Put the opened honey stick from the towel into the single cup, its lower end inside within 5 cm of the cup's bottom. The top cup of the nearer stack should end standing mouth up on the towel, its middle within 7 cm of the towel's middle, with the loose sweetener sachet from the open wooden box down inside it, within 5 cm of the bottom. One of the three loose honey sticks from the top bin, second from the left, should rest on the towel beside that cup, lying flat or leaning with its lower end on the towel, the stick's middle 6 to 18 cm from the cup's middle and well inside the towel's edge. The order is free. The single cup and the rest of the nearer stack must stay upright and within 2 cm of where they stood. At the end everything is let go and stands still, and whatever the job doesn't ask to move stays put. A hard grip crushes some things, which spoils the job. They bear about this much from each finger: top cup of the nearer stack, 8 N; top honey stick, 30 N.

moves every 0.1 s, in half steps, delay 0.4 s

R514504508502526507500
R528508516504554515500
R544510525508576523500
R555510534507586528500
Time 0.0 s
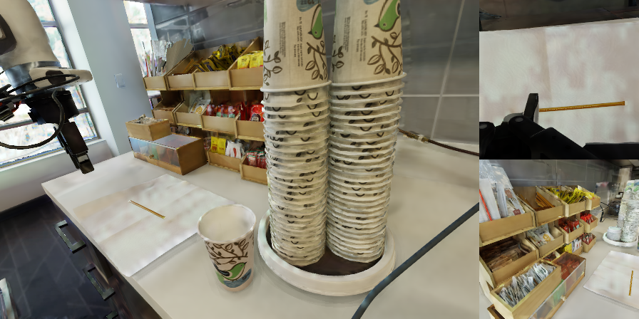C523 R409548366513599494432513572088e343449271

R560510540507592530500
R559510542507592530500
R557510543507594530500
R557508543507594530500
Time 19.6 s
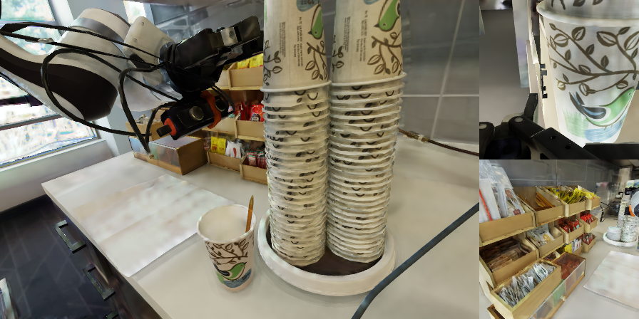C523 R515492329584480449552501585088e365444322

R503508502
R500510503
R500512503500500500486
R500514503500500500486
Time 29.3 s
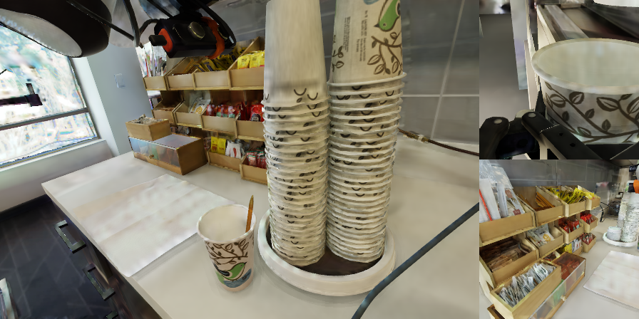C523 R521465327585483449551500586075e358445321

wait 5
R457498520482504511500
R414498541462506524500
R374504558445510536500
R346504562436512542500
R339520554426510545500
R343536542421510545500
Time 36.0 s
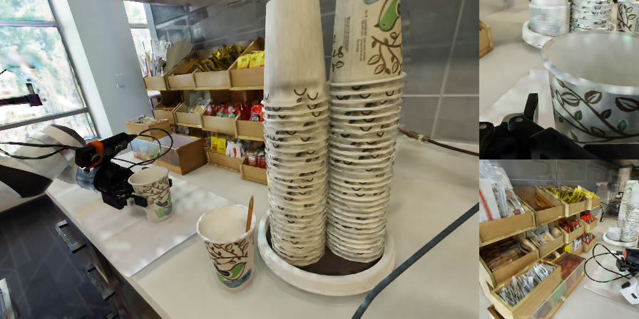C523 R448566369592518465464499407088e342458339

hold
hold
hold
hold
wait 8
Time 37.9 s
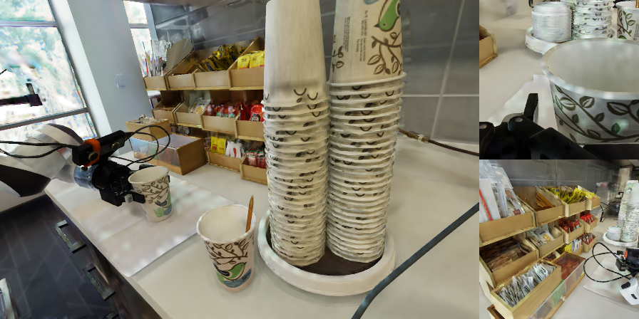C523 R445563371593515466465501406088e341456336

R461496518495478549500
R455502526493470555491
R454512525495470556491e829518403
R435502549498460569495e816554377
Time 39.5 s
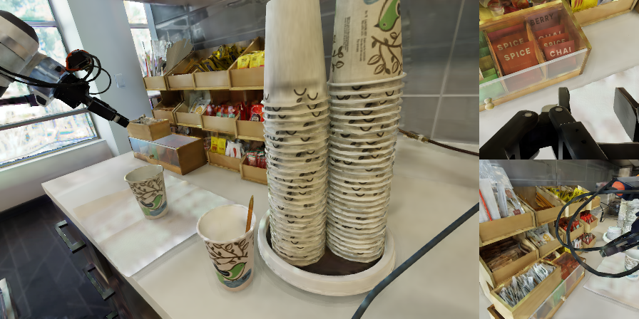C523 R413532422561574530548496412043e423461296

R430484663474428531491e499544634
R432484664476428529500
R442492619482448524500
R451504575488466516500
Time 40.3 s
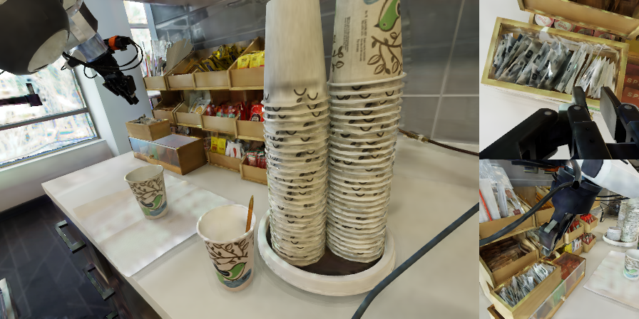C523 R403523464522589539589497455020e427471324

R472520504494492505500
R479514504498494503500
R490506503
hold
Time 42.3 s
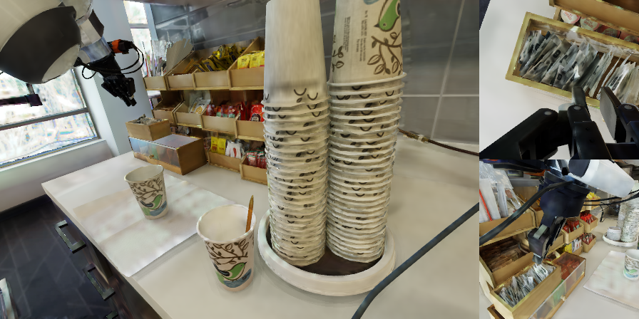C523 R398525468515591538593500463020e427474329

R502538531
R502530531
R502522531
R503518530
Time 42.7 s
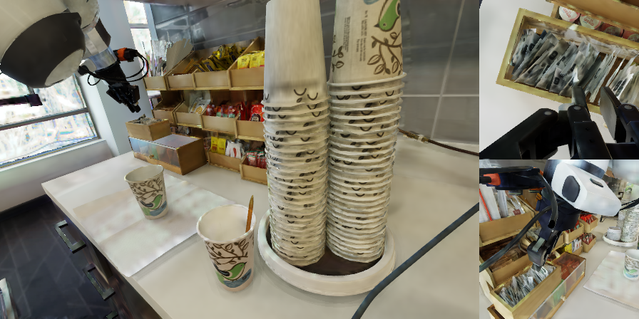C523 R400533469514592537593500463020e427475330

R503516530
R501516528e491508526
R501518528e491508526
R501514526
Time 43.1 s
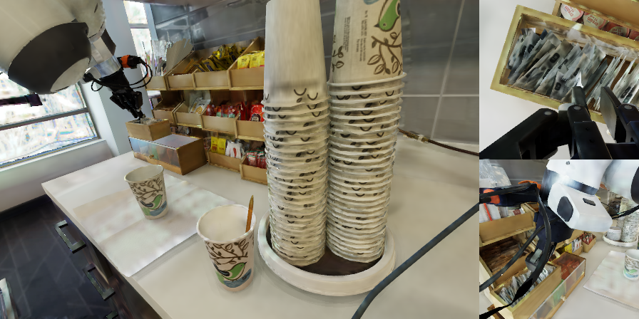C523 R400537471514592537593500464020e428477332

R502508521
R501502518
R500498517501504498484
R500498517501504498484
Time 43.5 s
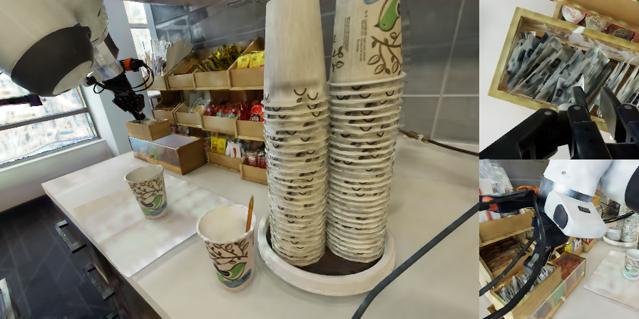C523 R400540472514592537593501464020e428478333

R500500517500502497488
R499500514
R500502510
R502502504
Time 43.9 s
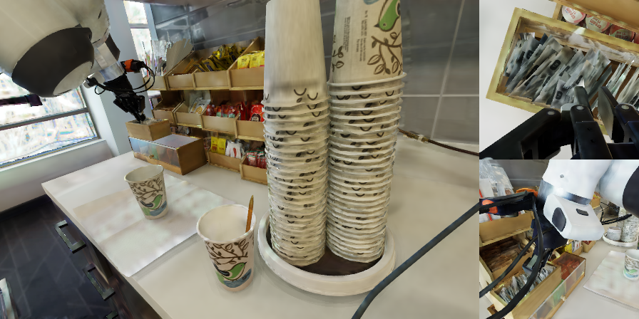C523 R401541473514592537593501463011e427478334

R504502498
R504502495
R502502497
R501502496
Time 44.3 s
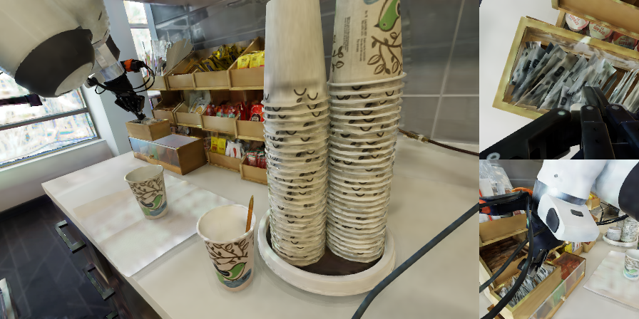C523 R400540475514591538593500463003e426478336

hold
hold
hold
hold
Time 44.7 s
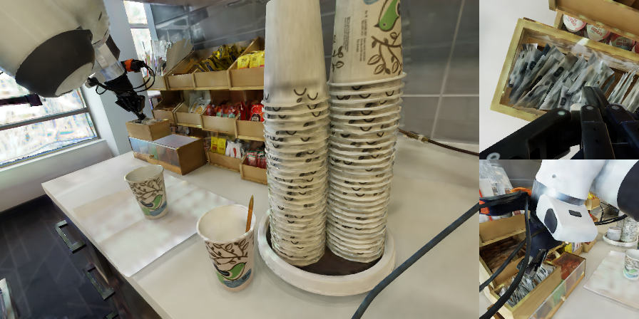C523 R401540475515592537593500463004e426478336

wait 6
R501490498
R506478499
R506478499
R506480502
R506486502
R506490502
R504490501
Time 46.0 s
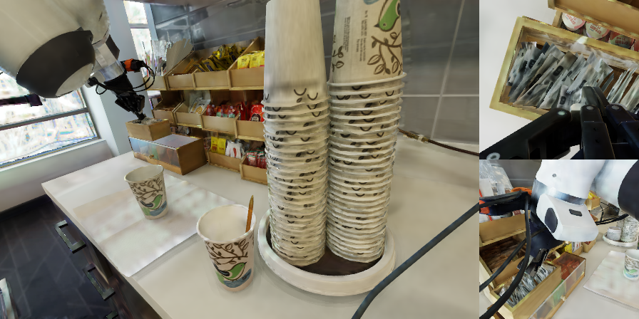C523 R401540475515592537593499462004e426479336

R503490502
R503490502
R502494501
hold
hold
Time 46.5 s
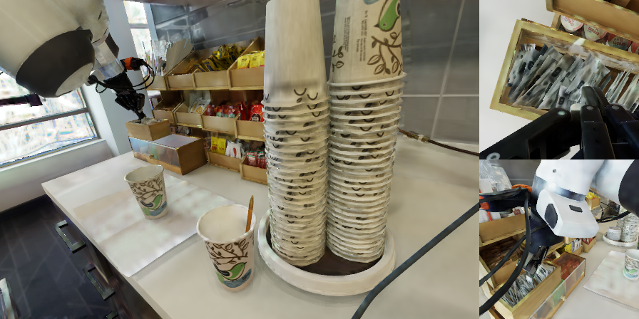C523 R401539475516592537593500462004e426478336

hold
hold
hold
hold
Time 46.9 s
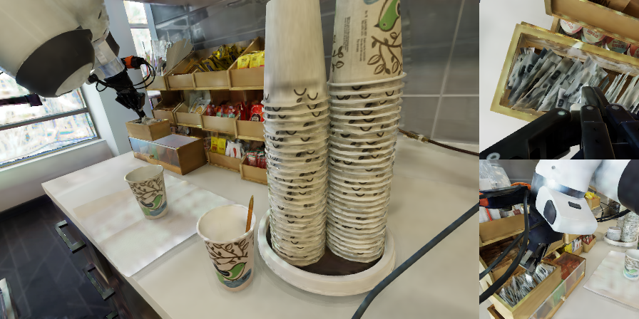C523 R401538475515592537593500462004e426478336

R503498500501502498490
hold
hold
hold
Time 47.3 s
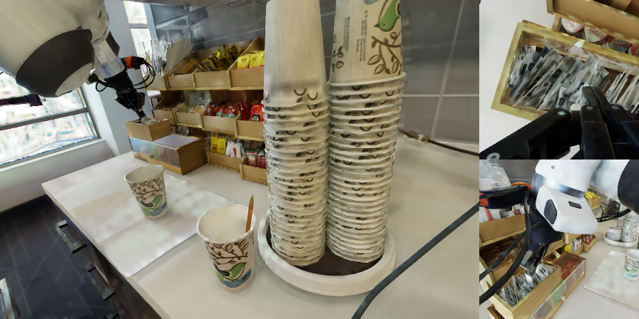C523 R401538475515592537593500463004e426478336

hold
hold
hold
hold
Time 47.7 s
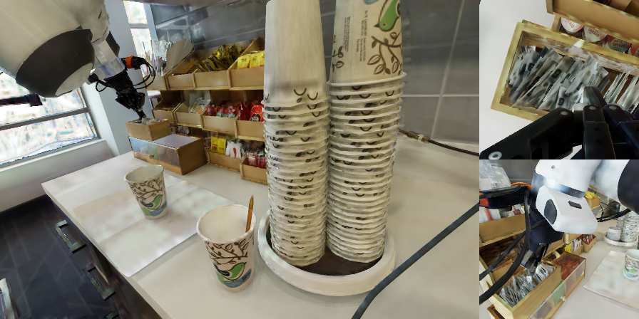C523 R401538475515592537593500463000e426478336

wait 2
R502486504
R504472508
R508454506
R507442500
R508448469
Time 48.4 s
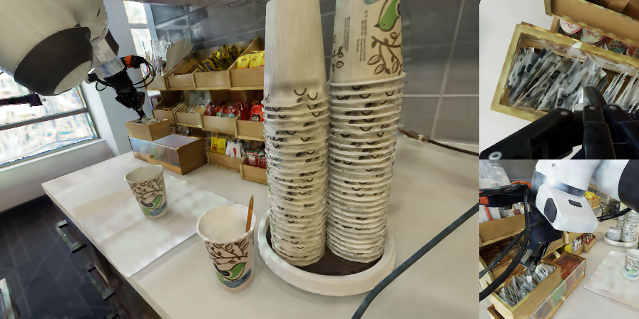C523 R401537475515592537593500462000e426478335

R511458436
R512474421
R517490405494504501500
R518500396493512502500e512464411
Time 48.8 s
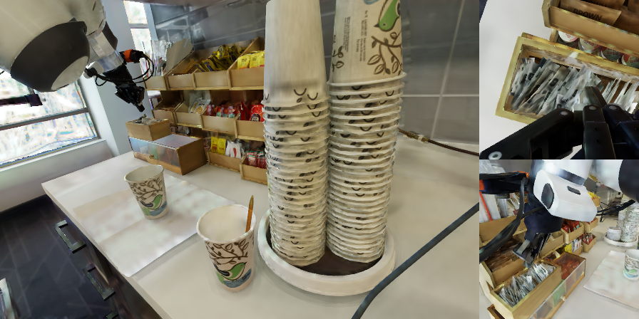C523 R402532476516591539592501461000e425476334

R521504393493518502500e507464410
R524504392494524501500
R525504394496530502500
R526504392496532502500
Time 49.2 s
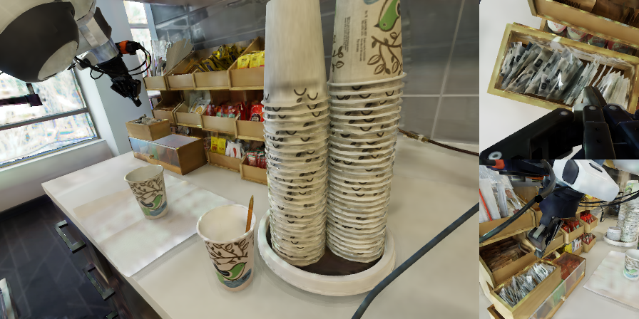C523 R404527467516591538591501459000e427473326

R528502393496534502500
R530500394496534502500
R528498396498536503500
R530496397498536503500e489480414
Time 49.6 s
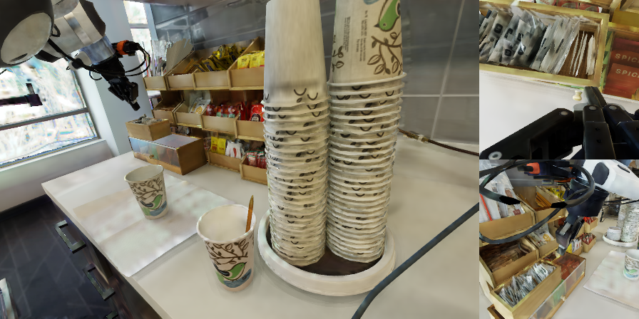C523 R408528452518593533586502448000e428469315

R529494399498536503500e487482415
R530492400498534503500
R530488400499534502500
R531488403499534502500
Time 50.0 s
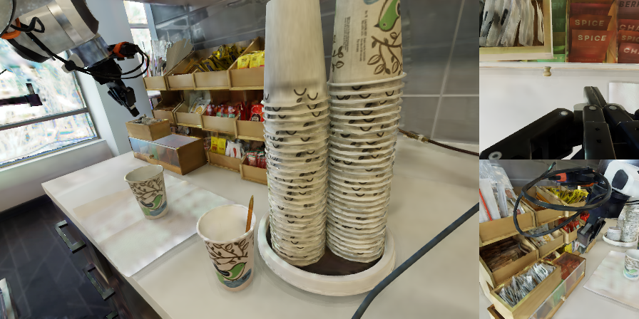C523 R413531437521594527575502434000e429466303

R528486403500534503500
R527484405502534504500
R527482405502534504500
R527482405504534505500
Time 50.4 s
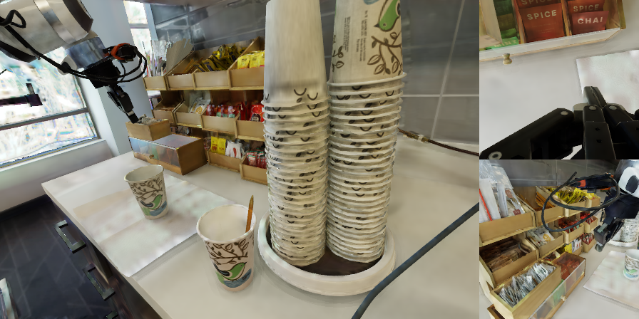C523 R418533423524595520561501421000e427465292

R527480405504532508500
R527480405505532506500
R526478412505530506500
R518474436506522505500
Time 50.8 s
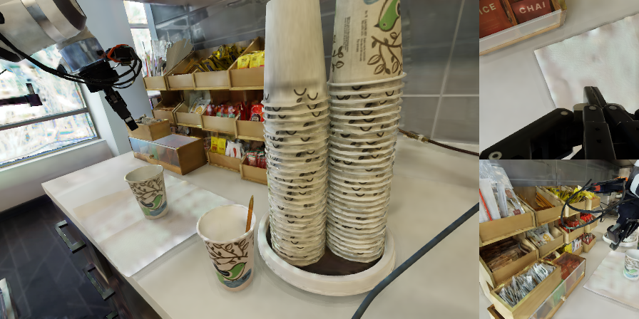C523 R423535408527596512545499411000e425464282

R514472445508518503500
R511472456508516503500
R511472458506516502500
R512470464506514502500
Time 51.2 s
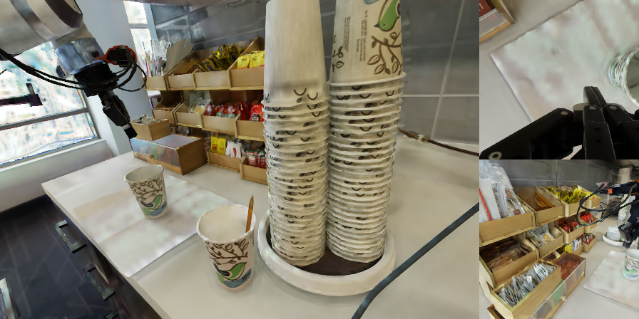C523 R427537394526596505529497404000e423466272

R511468468507510500500
R509468474507508500500
R510468477507506500500
R510468480507506500500
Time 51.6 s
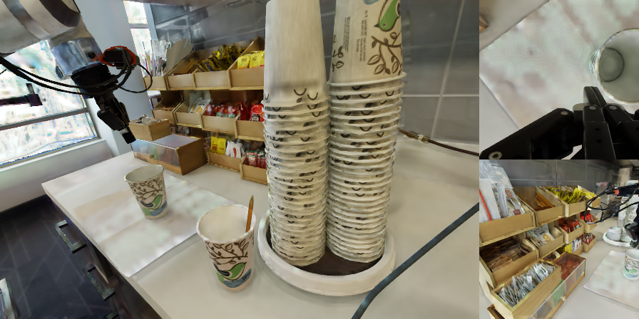C523 R429538387524597502520497402000e422468266

R509468482507506500500
R509468482508506499500
R507466488508504499500
R506466492508502499500
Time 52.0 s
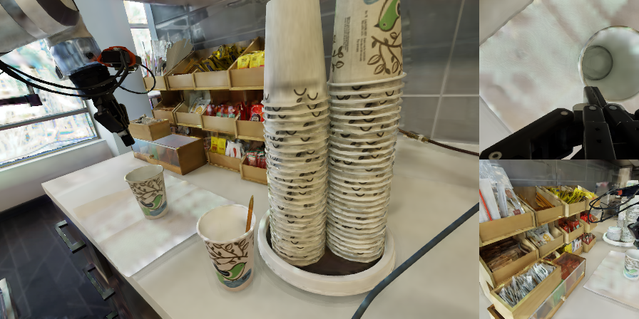C523 R430539383524597500515497401000e421469263

R505466496508500499500
R504466498508500499500
R506466499507498498500
R506470499507498498500
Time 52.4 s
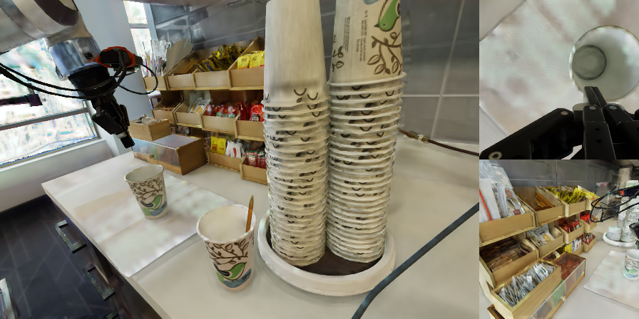C523 R430539380523597500512497401000e421470261

R506480499
R506490499
R504498501
R504500501
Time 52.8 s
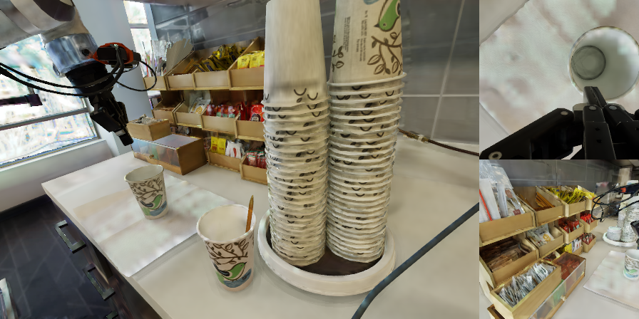C523 R430537380524597501512498401000e421471260

R503502502
R503502502
R503502502
R503502502
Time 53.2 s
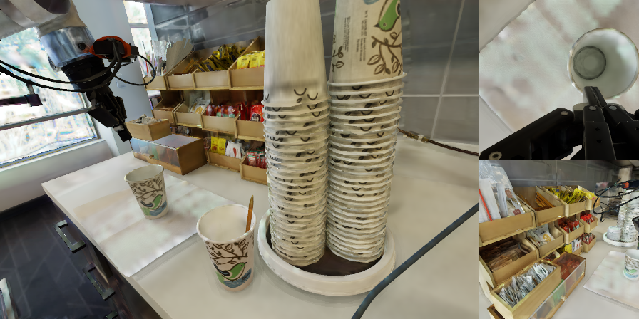C523 R431534380523597503511501401000e421472258

R503502502
hold
hold
hold
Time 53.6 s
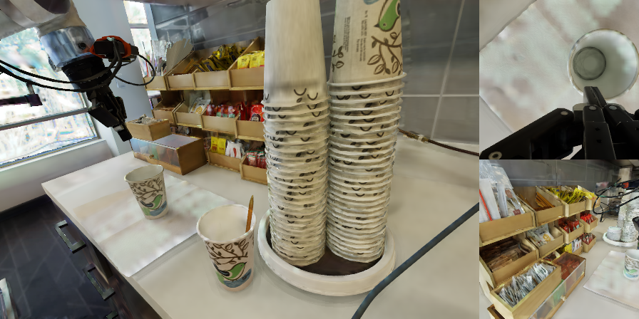C523 R431534380524597504512501401000e421472258

hold
R488496529500492500500
R475490556501482498500
R466484582502474497500
R475486574502478497500
R477482580502478497514
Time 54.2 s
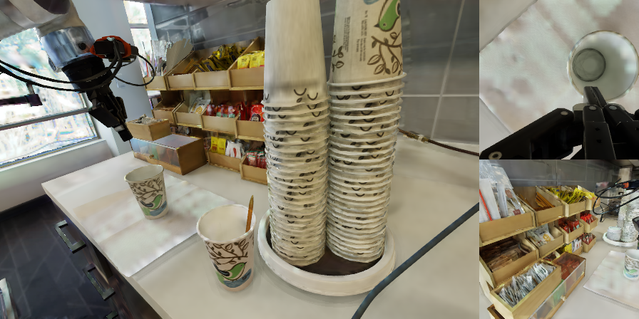C523 R431534380524597503513500401000e421472259

R476480585504476498510
R473478595504472498506
R481482576504478498500
R480482580504478498510
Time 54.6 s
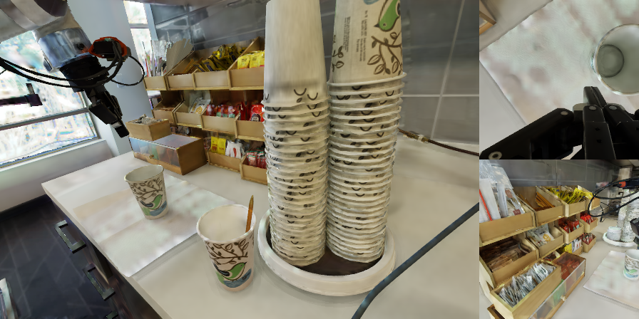C523 R426533388525597506524500403002e424470265

R476480585504476498510
R473480595504472498506
R479482577504478498500
R479484582504478498500
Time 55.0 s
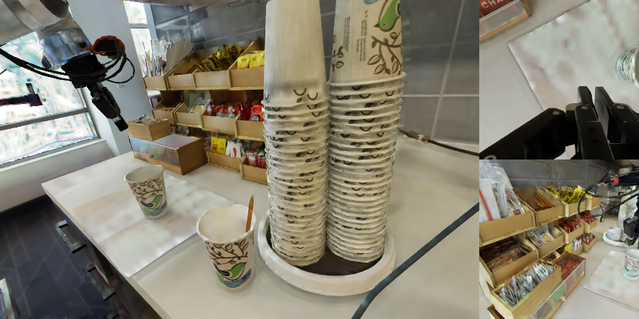C523 R421531398526596511537501407012e425467273

R478484586504476498500
R475484596504472498500
R481486578503478500500
R480486583504478498500
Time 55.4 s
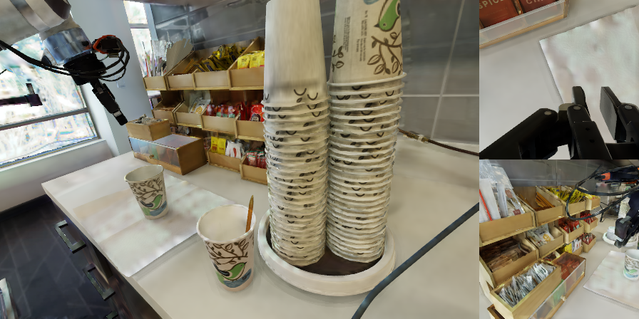C523 R416530409526595516549501413020e426465282

R479486587504476498500
R474488598504472498500
R481490578504478498500
R480492583504478498500
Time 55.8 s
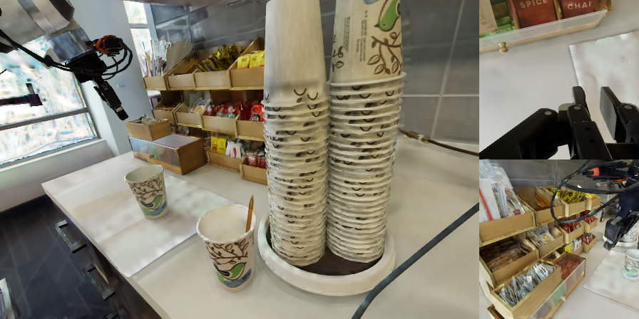C523 R412528420525595520560501420020e426463290

R479492587504476498500
R477494598504472498500
R484494578503478500500
R481496581503478500500
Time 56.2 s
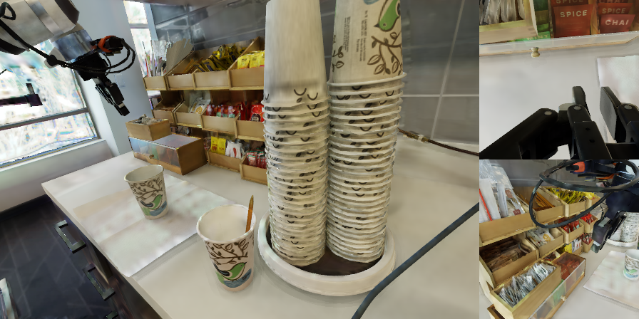C523 R408527431524594525570501429020e425462299

R481496586504476498500
R479498592504472498500
R482500577503478500500
R483502570501482498500e485504556
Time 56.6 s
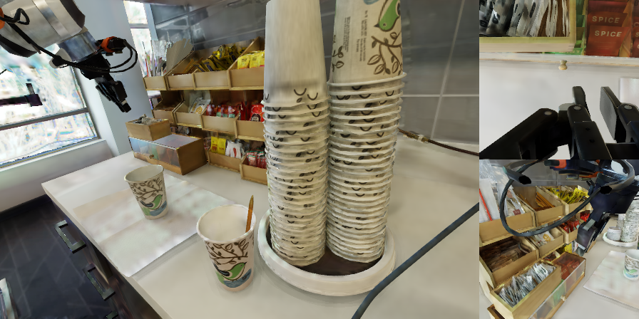C523 R404526442522593529579501439020e424463308

R486504562502484501500e485504549
R488504556502484501500
R488506549500488500500
R491508541500490500500
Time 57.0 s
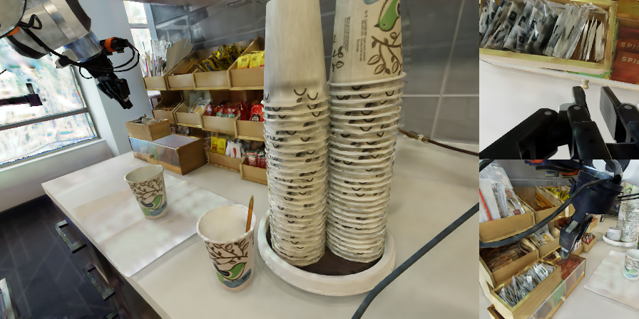C523 R401525453520592534586500449020e423464316

R492510534499492502500
R493510530499494502500
R494512528499494502500
R492514527500494503500
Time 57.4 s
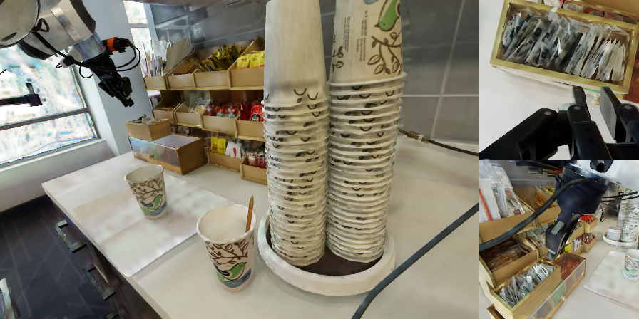C523 R399524460518591536590500457020e422464321

R492516527500494503500
R493518520
R495518514
R496520509
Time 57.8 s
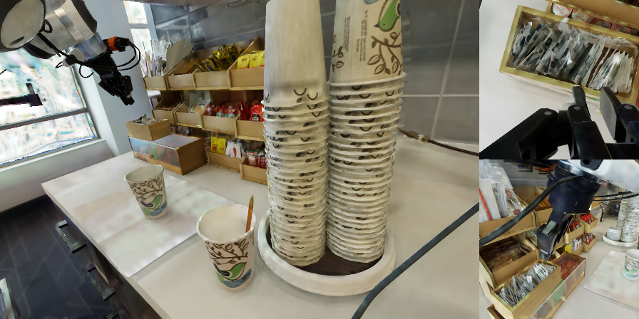C523 R398523464517591537592499460020e421465324

R497520508
R497520508
R495518506
R495512504
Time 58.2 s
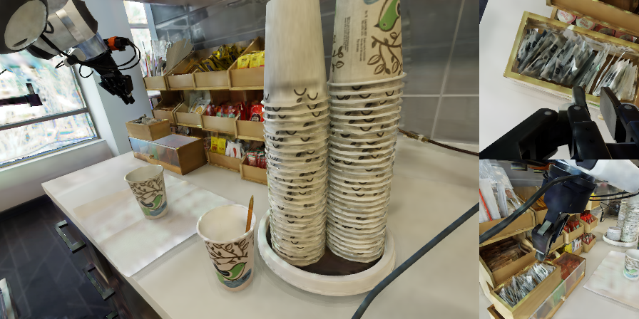C523 R398523466517591538593498462020e421465326

R493506502
R493504500
R494502498
R497502498
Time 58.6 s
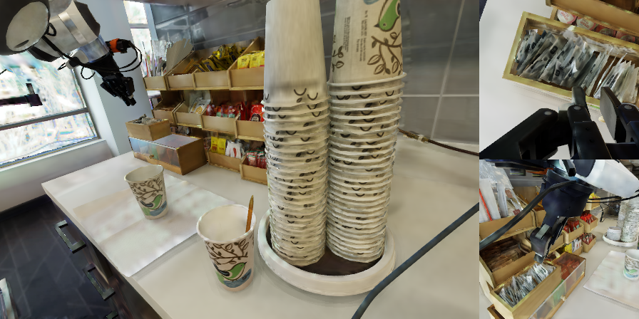C523 R398525467517591538593499462020e421466326

R497500498
hold
hold
hold
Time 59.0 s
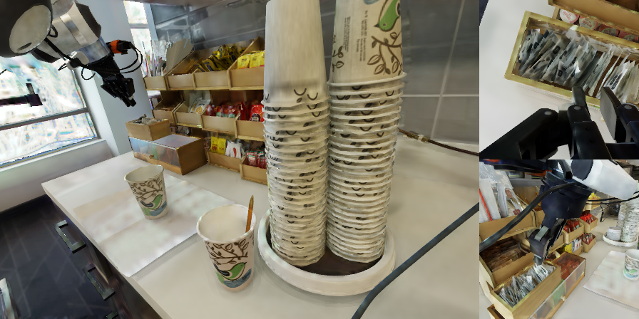C523 R398526467516591538593499462020e421466327

hold
R505518514
R511538526
R512538527
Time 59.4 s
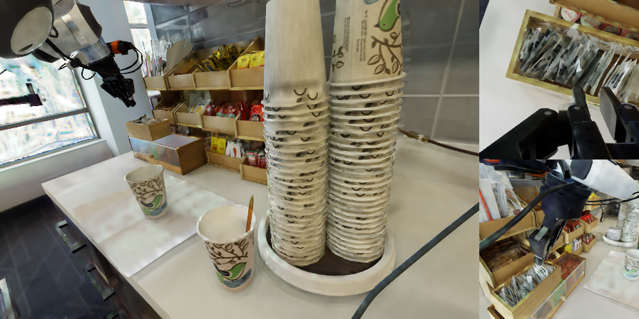C523 R397526467515591538593500462020e421467327

R515544534
R516542535
R518540536
R514532531
R511528526
R510524523
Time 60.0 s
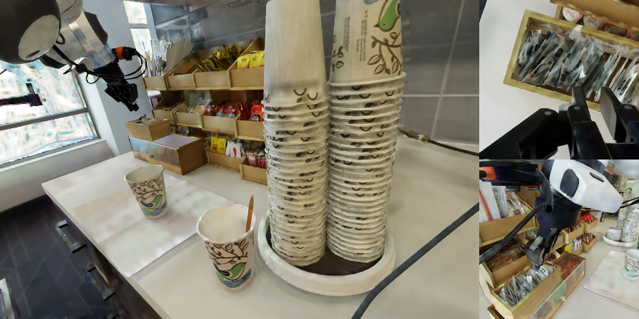C523 R398531470514592537592501462020e421468330

R510524520
R511524518
R510522517
R508522513
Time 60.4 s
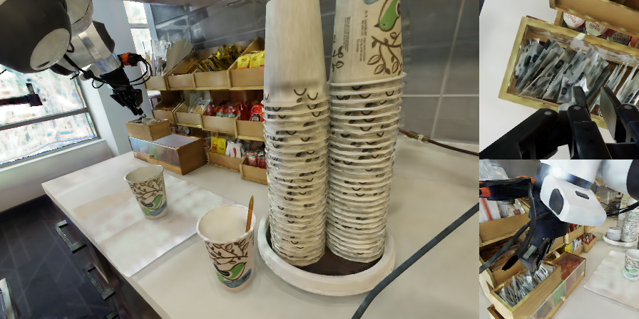C523 R400535473514592537592501462020e422471333

R506524512
R506522512
R506516509
R506512509
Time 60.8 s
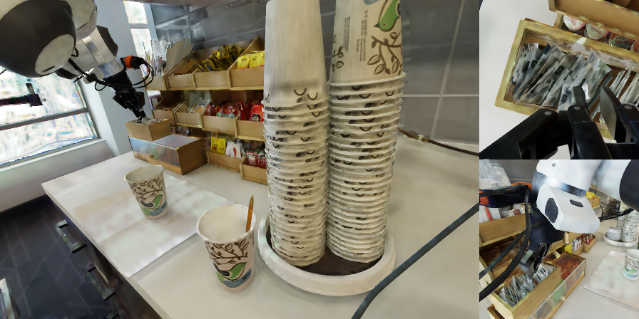C523 R400538475514592537592501462020e422472334

R504508508
R504508508
R504508508
R504508505
